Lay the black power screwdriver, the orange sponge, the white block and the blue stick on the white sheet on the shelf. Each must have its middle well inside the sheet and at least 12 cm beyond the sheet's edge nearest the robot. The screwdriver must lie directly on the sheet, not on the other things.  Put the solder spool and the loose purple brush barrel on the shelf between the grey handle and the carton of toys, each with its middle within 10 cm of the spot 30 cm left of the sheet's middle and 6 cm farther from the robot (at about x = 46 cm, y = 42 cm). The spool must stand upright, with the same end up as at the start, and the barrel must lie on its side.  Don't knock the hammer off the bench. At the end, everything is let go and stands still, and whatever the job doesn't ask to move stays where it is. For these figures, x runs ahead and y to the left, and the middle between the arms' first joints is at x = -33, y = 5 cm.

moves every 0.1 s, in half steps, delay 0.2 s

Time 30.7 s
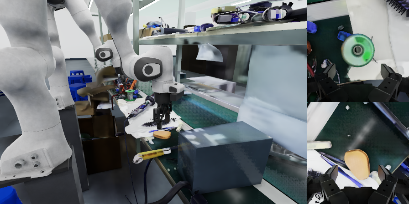C520 R513590410505600498452500412075e438443380 L448579537519598505525500403085e361438512

R496496502 L494498500
R496496500 L494498500
R496496498 L494498500
R496496498 L494498500
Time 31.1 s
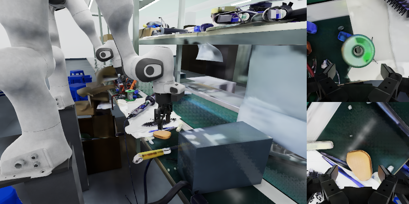C520 R513590411504600498453500412075e440444381 L449579537519598505525500403085e361438512

R496496496 L494498500
R496496498 L494498500
R496496498 L496498500
R496496498 L496498500
R496496498 L496498500
R496496498 L498498500
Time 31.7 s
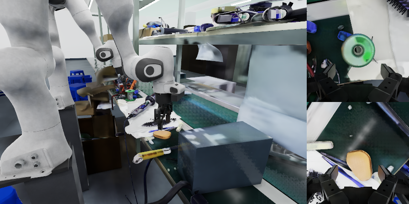C520 R513590411505600498453500412075e439444381 L448579537518598504525500403085e361438512

R496498498 L498496500
R496498498
hold
hold
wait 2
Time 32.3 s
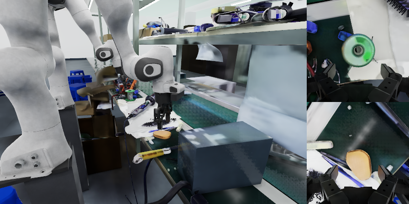C520 R513590411505600498453500412075e439443380 L448578537518598505525500403085e360438512

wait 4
R508518494500504500500 L516514503
R514532490500508500500 L528524505
R518544487500510502500 L538532507500502498500
R522550491500508500500 L548536510
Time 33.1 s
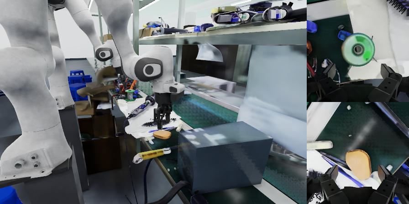C520 R513590411505600497452500412075e439444380 L448579537518598505524500403085e361438512

R524548495502506500500 L550538510
R526540501 L546534509496494498500
R524536505 L540532507496494498500
R524532505 L536530505498494496500
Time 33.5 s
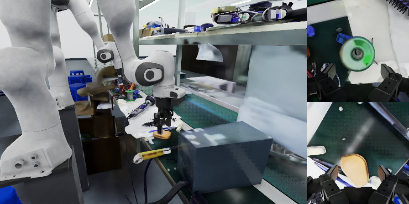C520 R513594408504600497448499414075e443445381 L451581537518598506521502402085e364439515

R522532505 L532530505498494496500
R522534503 L530532503498494496500
R520534503 L530532501496496496500
R520530505 L528526501496496496500
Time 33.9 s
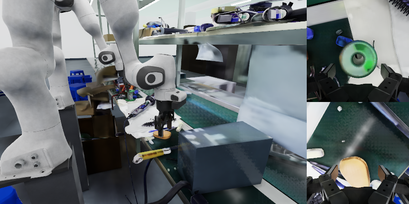C520 R514597408503600497448500415075e445447381 L452584538517598506522502402085e368440518

R518524507 L526520501496496496500
R518518507 L526516503498496496500
R518514507 L524512503498496496500
R518512507 L524512503498494496500
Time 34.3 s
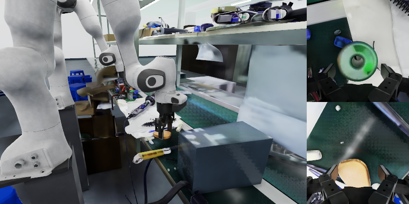C520 R515599407503600498448500415075e448448382 L453586538517598505522501402085e370441519

R516514507 L522512501498494496500
R514514504 L520512501
R510512504 L514510500
R506506502 L508506500
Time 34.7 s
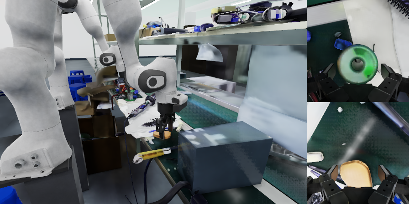C520 R516600408504600498448500415075e448449382 L455587538519598505523501403085e372442520

hold
hold
R498496500 L498496500
R496496500 L496496500
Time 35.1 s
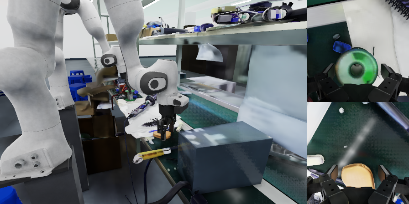C520 R517602408504600498448500415075e450450382 L456588538519598505524500403085e374443521

R496496500 L496496500
R496496500 L496496500
R496496498 L496496500
R496496498 L496496500
R498496498 L496496500
R496496498 L496496500
R496496498500502500460 L496496500500500500460
R496496498500502500460 L496498500500500500460
R496496498500502500460 L494498500500500502460
R496498500498500500460 L494500498500500502460
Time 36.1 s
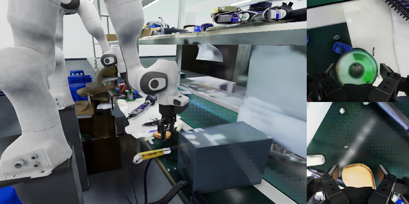C520 R517602408504600498448500415067e450450382 L457588538519598505524500403077e374443521

R496500500500500500460 L494502498500500502460
R496502502500500502460 L496502498500500502460
R498502500500500502460 L496502498
R500500500500500500460 L496502498
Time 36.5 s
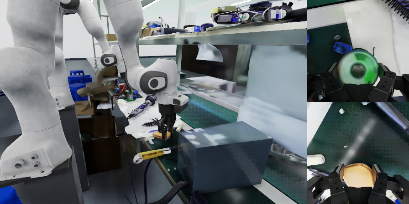C520 R517601408504600498447500415052e450450383 L457588539519598505524500403072e373443521

L496502498
L496502498
L496502498
L496502500
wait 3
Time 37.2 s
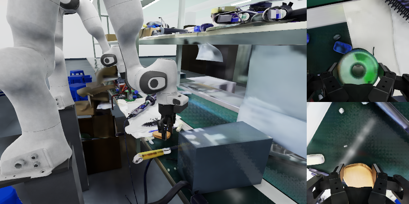C520 R517601408504600498447500415051e449449383 L456588538519598505524500403072e373442521

hold
R498476506 L498480502
R496450510500498500490 L496458504
R489412530500494498490 L496422512502502498490
R478384547500488498490 L499390520506506494490
R468366565500484496490 L499364532510508492490
R458358575500480496490 L495350540512508492490
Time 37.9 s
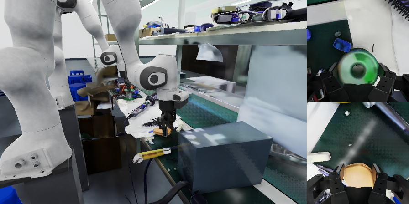C520 R517595411506600498449501414051e445447382 L455584538516599505525500403072e369441518

R451360578500476494490 L493344542512508492490
R449364580500474494490 L491346544512510492490
R449370580500472494490 L493348546512510492490
R449374582500472496490 L496350548512510490490
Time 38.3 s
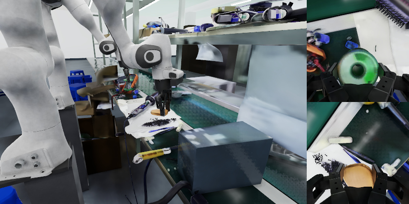C520 R514575423510599499456503410051e429440380 L454565543517598509523505403072e354437509

R449376582502472496490 L502350548510508490490
R453374585502470496490 L507348546510508492490
R455372587504468496490 L513348546508508492490
R457372587504468496490 L517348545508508492490
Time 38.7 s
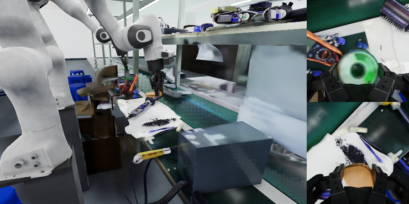C520 R507557436515599501468505405051e414437378 L451545549519597515521511403072e339436500

R457370585504468498490 L521348545506508492490
R457370585504468498490 L525348545506508492490
R457370585504466498490 L529348545504508492490
R457368585506464500490 L533348543502506492490
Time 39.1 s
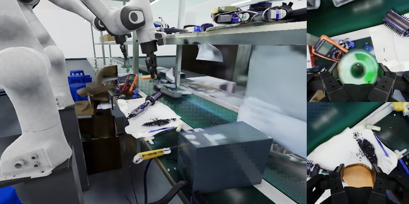C520 R501538449520598505483509402051e403436374 L450525554521596519521514403072e331438495

R459368583506464500490 L539350543500506492490
R461368583506464500490 L543350541500506492490
R465368585506464500490 L551352542498504492490
R467368587506462500490 L557352542496504492490
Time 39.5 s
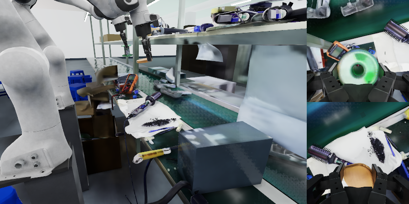C520 R495518461522597511498512401051e398436371 L451505559524595520522515404072e329438494

R473370593506462498490 L567356544494504490490
R479372595506462498490 L577360546492504490490
R493378604506462498490 L584366553492502490490
R504384614504462496490 L592370555490502488490
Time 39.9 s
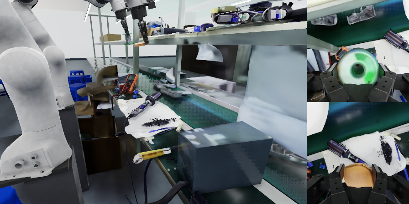C520 R491497473524595519515515402051e397436371 L454484563526594520525514404072e331438496

R524394625504462494490 L600380563492502488490
R540404633504464492490 L604386567492500486490
R550426624502468492490 L602406567492500488490
R556444614500474490490 L598424563494498488490
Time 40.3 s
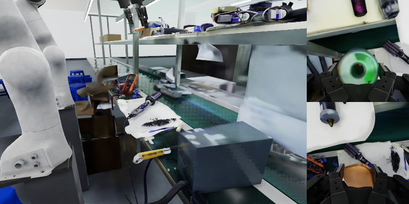C520 R490479487526593527531518407051e402436374 L462467569530593519527511404072e340436502

R557456604498476490490 L594436559494498488490
R545470580498482494490 L579452547494500490490
R545474580498484492490 L576458548496500490490
R547474580498486490490 L578460553496498488490
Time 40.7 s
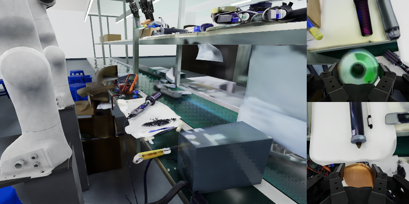C520 R496470501529590532542518411051e412437383 L472458577533592519530509405072e350436510

R553472590498486486490 L584458561496498488490
R544478575500488490490 L574464552498498488490
R547486580500490488490 L578472557498500488490
R553488586500492486490 L584478561498498488490
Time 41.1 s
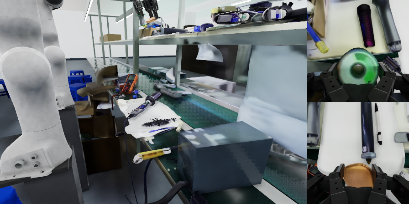C520 R502466511534588534548515414051e420440390 L479454582536592519532507405072e357437515

R559488596503492482490 L590480567498498486490
R547490584502494486490 L580482559498498488490
R551496588505496484490 L582492561498500488490
R555500592505500480490 L584498561498500488490
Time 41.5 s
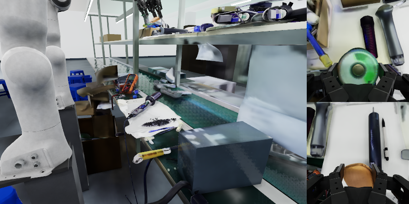C520 R508464520540585535552511415051e427443397 L487453588538590518534505406072e365440521

R561502600507500476490 L590504565498500488490
R551504586507500482490 L578502555498500488490
R551516584505502482490 L570518548496500494490
R553522580505504482490 L563530540496500500490
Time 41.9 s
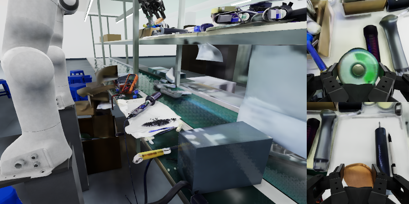C520 R513464531548580536553506416051e432449405 L495455594540590518535503406072e372443527

R554524578505506480490 L555536536496500502490
R548524574505504482490 L549534534496500504490
R538516555504502488490 L539520531
R531518537502502494490 L531514527498500502490
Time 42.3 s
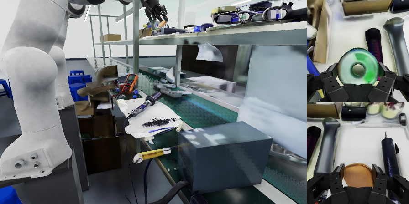C520 R518468541556575535552501415051e435455414 L500461597538591515536501407072e379448532

R527520523502502500490 L525512525500500502490
R523522517 L521512523500500502490
R520522513500502502490 L521512521500502502490
R518522513 L521510521
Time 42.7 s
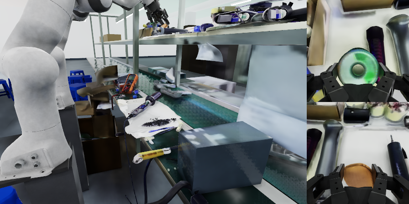C520 R521471546558574535552500415051e437460419 L502465598534593513536500407072e384451535

R516522513498502504490 L521510521500502500490
R516522511 L519510521500500500490
R514524510 L519510521500500500490
R512522506 L519506521
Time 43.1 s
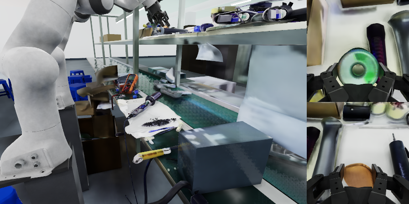C520 R521474547557574535552500414050e438461420 L503468598531594512536500407072e386453536

R512516504 L519502521
R512508502 L519498521
R510506502 L517496521e523526517
R510504502 L517494521
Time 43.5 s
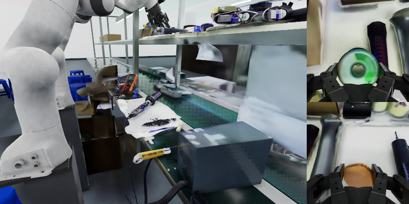C520 R522476547557575534552500414050e438462421 L503470598529595511536500407072e388454536

R510504502 L517496519
R510506502 L515496517
R506506502 L512494514e518518513
R504504502 L508492510e512514510
